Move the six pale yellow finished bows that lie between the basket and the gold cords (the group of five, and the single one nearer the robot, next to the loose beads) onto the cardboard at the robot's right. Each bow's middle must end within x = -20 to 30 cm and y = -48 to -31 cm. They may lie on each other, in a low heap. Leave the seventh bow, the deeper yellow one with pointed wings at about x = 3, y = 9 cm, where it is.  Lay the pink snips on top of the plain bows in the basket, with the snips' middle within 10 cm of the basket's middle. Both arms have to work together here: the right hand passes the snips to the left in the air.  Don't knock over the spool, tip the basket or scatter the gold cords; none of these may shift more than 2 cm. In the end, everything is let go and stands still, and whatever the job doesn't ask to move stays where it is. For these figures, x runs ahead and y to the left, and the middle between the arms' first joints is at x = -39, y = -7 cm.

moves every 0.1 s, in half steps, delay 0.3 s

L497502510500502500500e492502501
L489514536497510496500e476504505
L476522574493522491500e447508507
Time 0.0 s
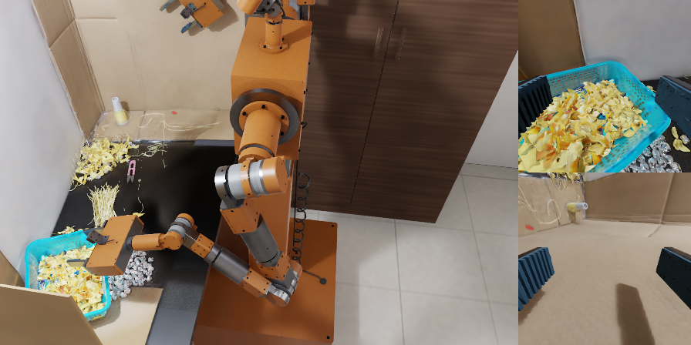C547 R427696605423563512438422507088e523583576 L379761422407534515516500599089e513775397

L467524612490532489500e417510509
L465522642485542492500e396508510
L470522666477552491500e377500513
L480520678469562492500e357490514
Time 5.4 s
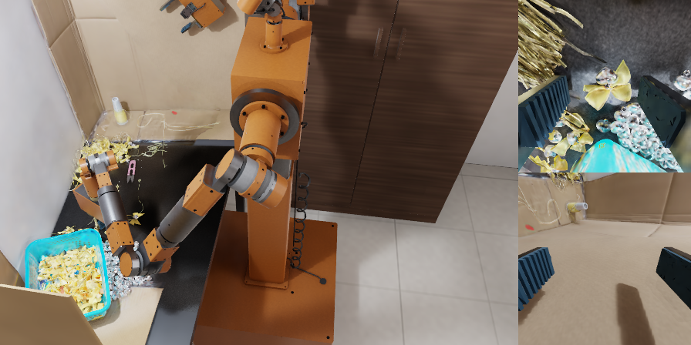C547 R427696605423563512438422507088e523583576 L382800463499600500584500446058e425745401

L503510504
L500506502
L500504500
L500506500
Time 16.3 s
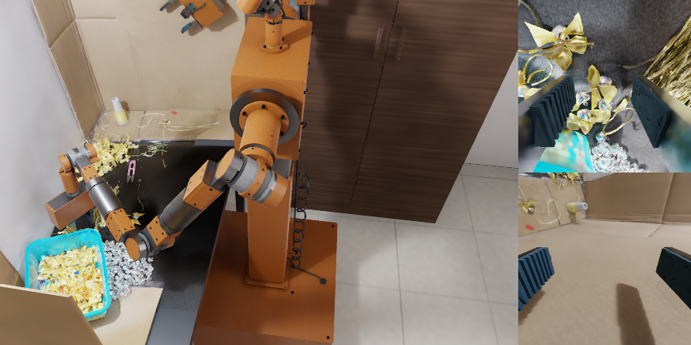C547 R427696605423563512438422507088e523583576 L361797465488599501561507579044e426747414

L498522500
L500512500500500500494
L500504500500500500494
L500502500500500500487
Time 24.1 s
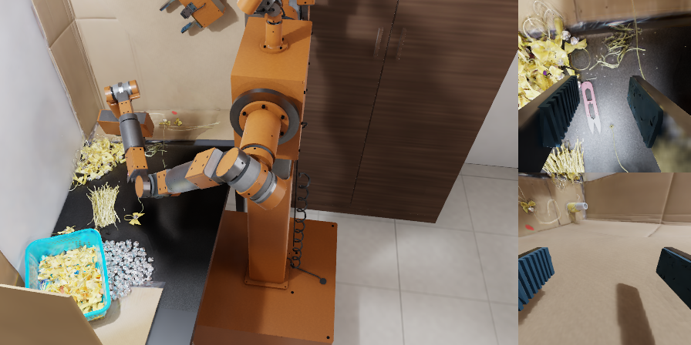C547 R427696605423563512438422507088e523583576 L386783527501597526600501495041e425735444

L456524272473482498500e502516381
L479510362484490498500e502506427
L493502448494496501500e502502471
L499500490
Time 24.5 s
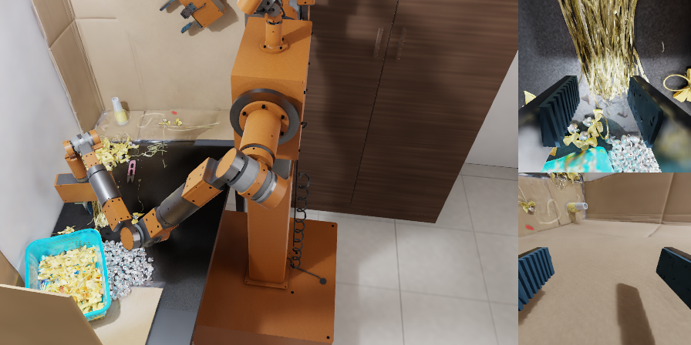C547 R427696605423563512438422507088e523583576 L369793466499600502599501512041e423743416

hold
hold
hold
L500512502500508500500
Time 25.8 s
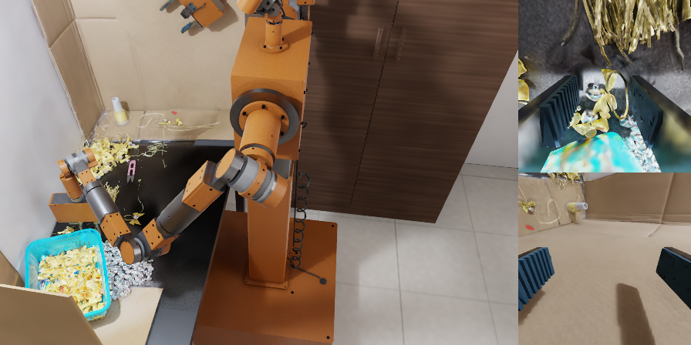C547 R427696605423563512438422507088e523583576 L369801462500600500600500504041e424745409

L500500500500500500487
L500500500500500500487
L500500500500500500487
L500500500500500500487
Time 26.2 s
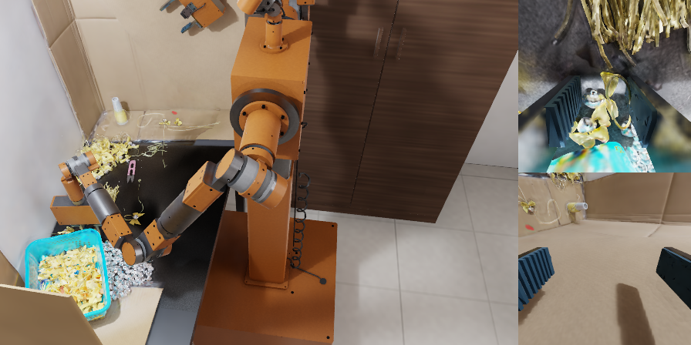C547 R427696605423563512438422507088e523583576 L369803462500600500600500504029e425745409

L500500500500500500487
L500500500500500500494
L500500500500500500494
L499474508500500500494
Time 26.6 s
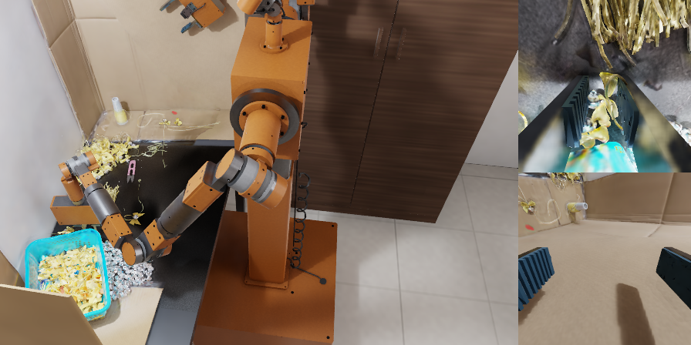C547 R427696605423563512438422507088e523583576 L369803462500600500600500504023e425745409

L500446516500500500504
L507422537504500501500
L516410554508502501500
L521406562520504499500
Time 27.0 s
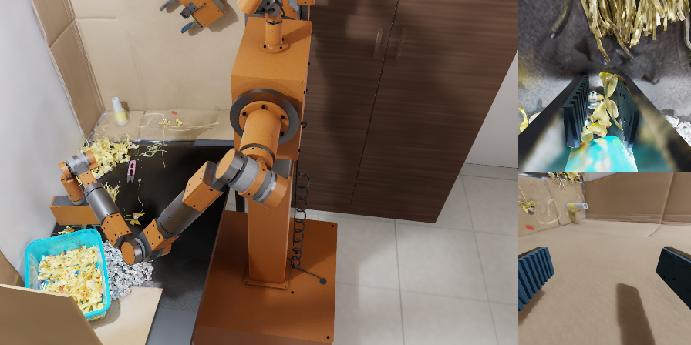C547 R427696605423563512438422507088e523583576 L369798462500600498600500504023e423744411

L523406563530506500500
L522414558530506500500
L522418556530506498500
L511452533518504500500
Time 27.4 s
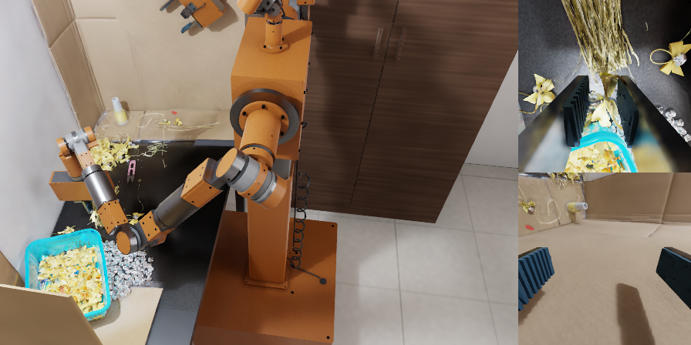C547 R427696605423563512438422507088e523583576 L374779475501599513600499501023e421741415

L501486508
hold
hold
hold
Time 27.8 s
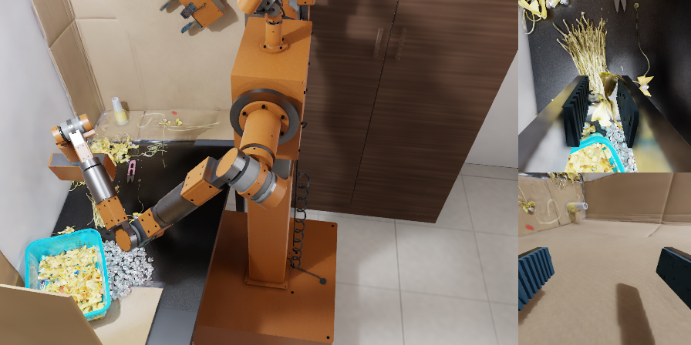C547 R427696605423563512438422507088e523583576 L376768482502596526600499498023e421740417

L501504510e501500506
L507516535504502497500e504504516
L515528569510504497500e510508527
L526540601514504498500e515514538
L538548630516506498500e521516550
L553554648518506496500e524516559
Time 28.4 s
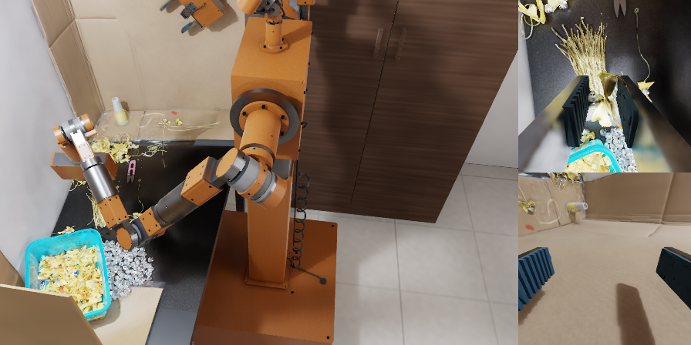C547 R427696605423563512438422507088e523583576 L377771489502596529600499497022e422741420

L565554665522506495500e529516565
L576552671524508495500e536516570
L587546674524508497500e540514573
L595538675526506496500e542510573
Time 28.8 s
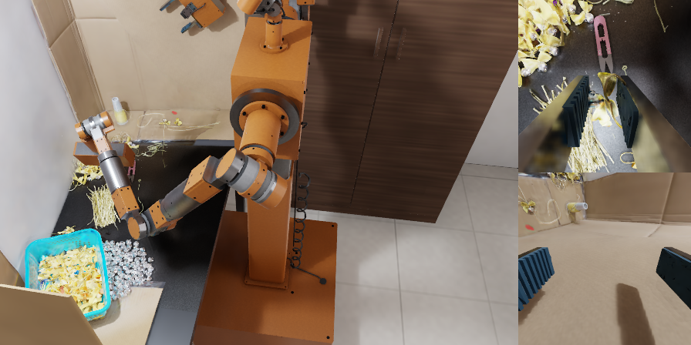C547 R427696605423563512438422507088e523583576 L387782521506590543600497492022e427744431

L600528668526504496500e542508571
L600518656524504499500e544504569
L598508640524506499500e543500563
L590500623522504499500e538498555
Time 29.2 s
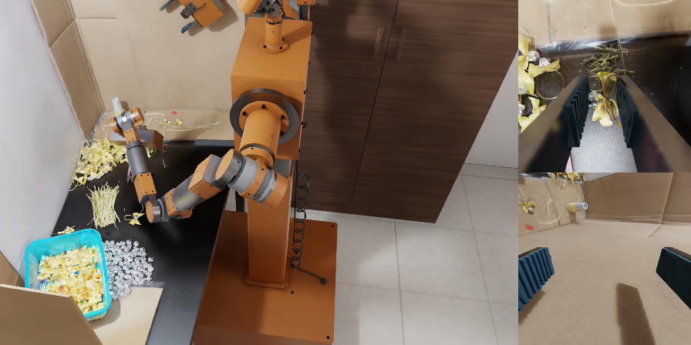C547 R427696605423563512438422507088e523583576 L405790558509580559599497488022e435746446

L579494604520502499500e535496548
L566490584516502500500e530496540
L549492560512502500500e522496529
L529494534506502501500e512498516
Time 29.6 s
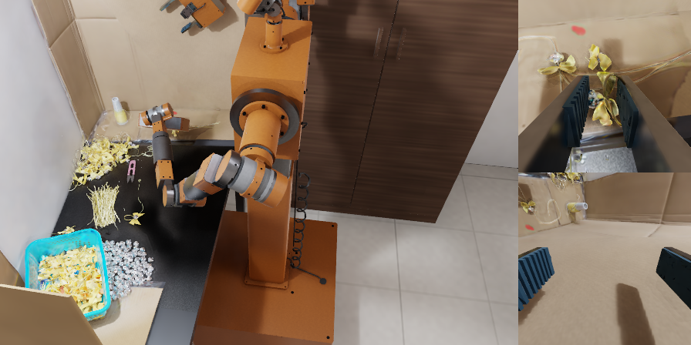C547 R427696605423563512438422507088e523583576 L424790585511569572599500485022e442747457

L512500511e505498505
hold
hold
hold
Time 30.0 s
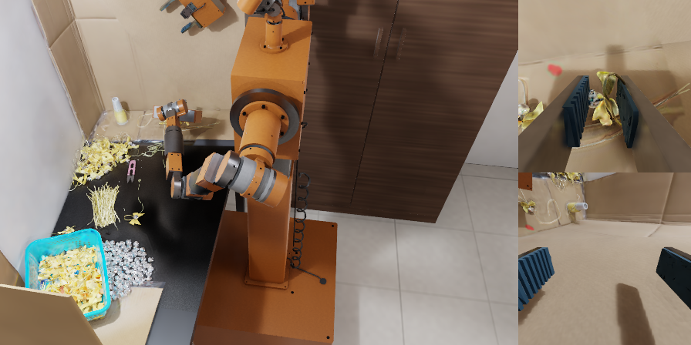C547 R427696605423563512438422507088e523583576 L431789593512565575599501483022e446746463

hold
L500510500
L500520500
L500522500e534516510
L500520500e542518514
L506510501502500498514
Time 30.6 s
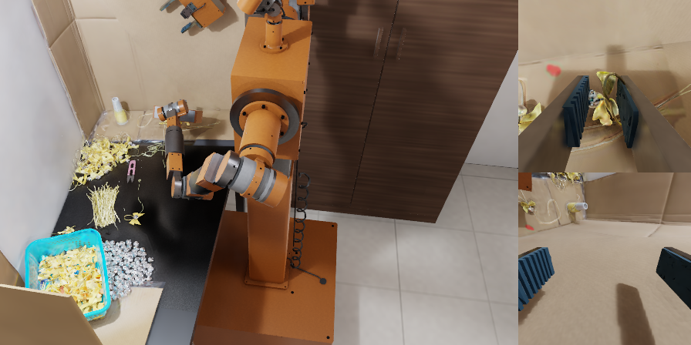C547 R427696605423563512438422507088e523583576 L430792593511565575599502484022e448747464

L504502499502500498514
L500500500500500500509
hold
hold
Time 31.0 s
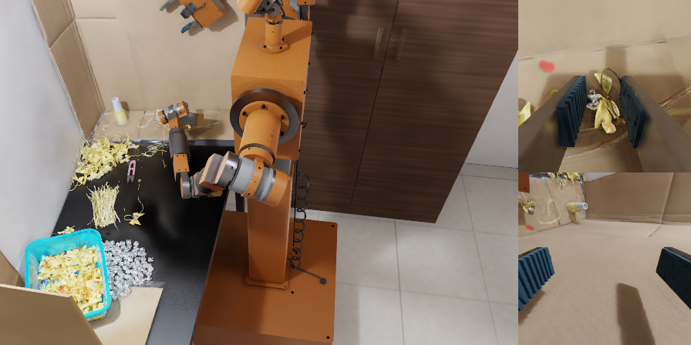C547 R427696605423563512438422507088e523583576 L431793594512564576599501483035e452748465

hold
L494478485
L488456469
L476436457485502506506
L467426448469506510506e465456523
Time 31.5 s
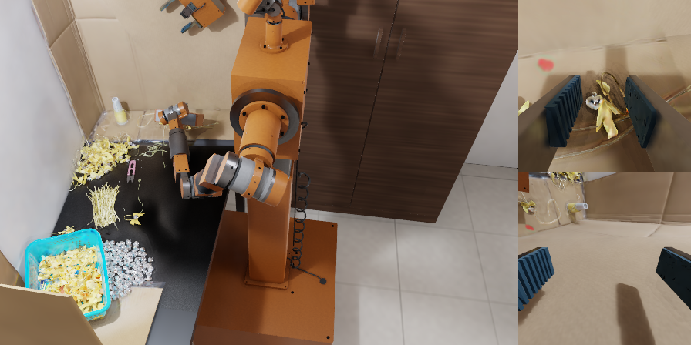C547 R427696605423563512438422507088e523583576 L432792592513565575599500483036e450748464

L459414449465506513508e461440536
L465410454467506511506
L466414456469506512507
Re500500500 L479452477485502508505e463450511
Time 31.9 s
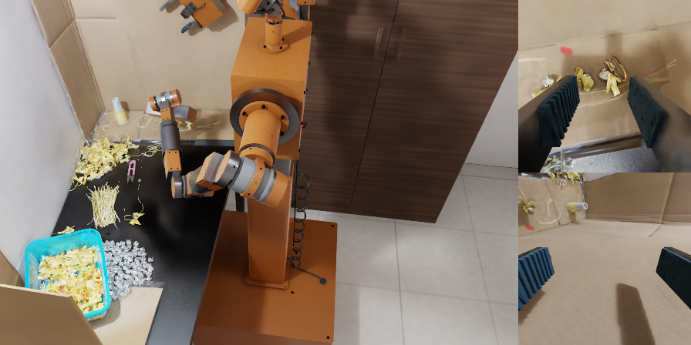C547 R427696605423563512438422507088e523583576 L425779580511579560598502480045e444742465

L479452477485502506500
L485468478486504504500
L492482497
hold
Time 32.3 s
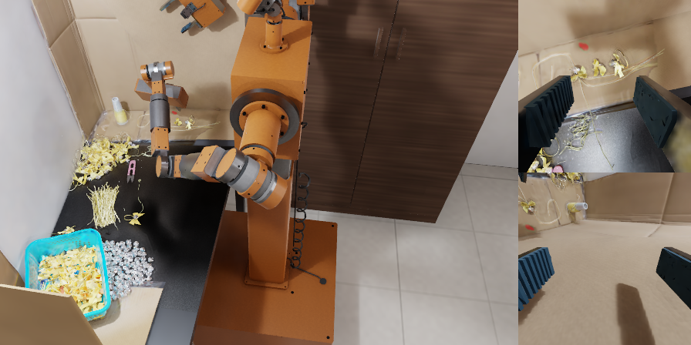C547 R427696605423563512438422507088e523583576 L420766573508589545597503476051e437730469

hold
hold
hold
L498502498e500500500
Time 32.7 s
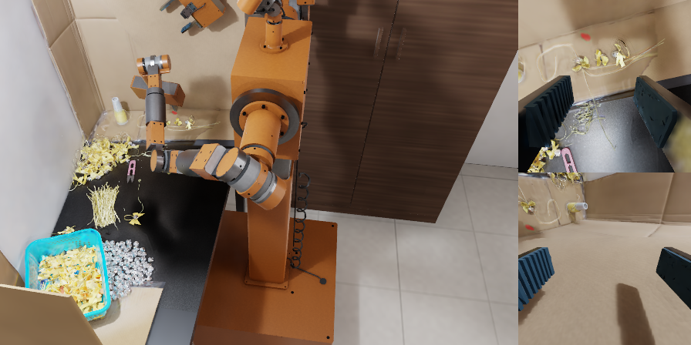C547 R427696605423563512438422507088e523583576 L419763573507589545597505476051e434727470

L491508493498504502500e495500497
L484514484497508506500e491500491
L474522473495512509500e488502484
L467528464493516511500e483502480
L460532457491520511500e480502474
L452536448492522513500e478502469
L445538441490524516500e475504463
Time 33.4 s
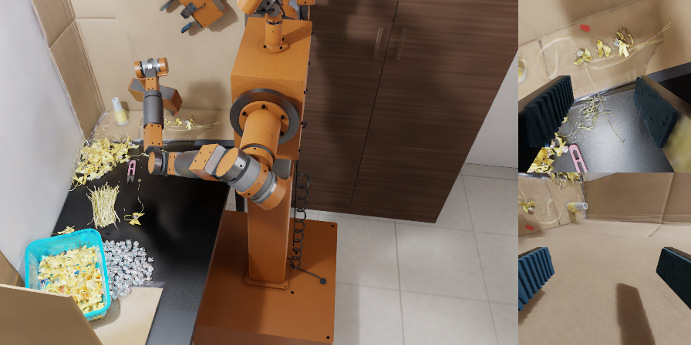C547 R427696605423563512438422507088e523583576 L414767568506591542594510467051e432727467

L440542432488528516500e472502459
L437540426488530514500e470500456
L434542418488532514500e469500452
L431540413488534514500e469498450
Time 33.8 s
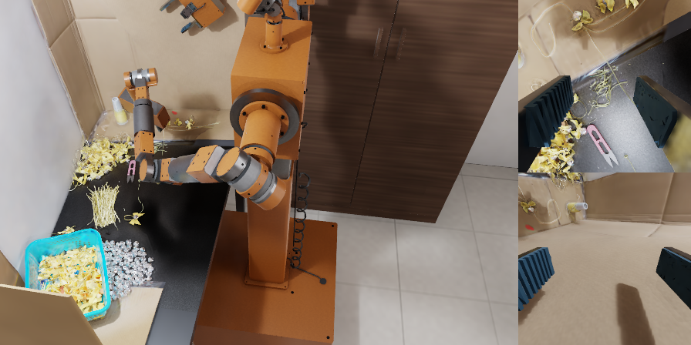C547 R427696605423563512438422507088e523583576 L404775556503594534584516448051e427728460

L428538405486534514500e469496448
L428534401486536512500e470494446
L430532399485536510500e470492444
L431528394485534510500e472490443
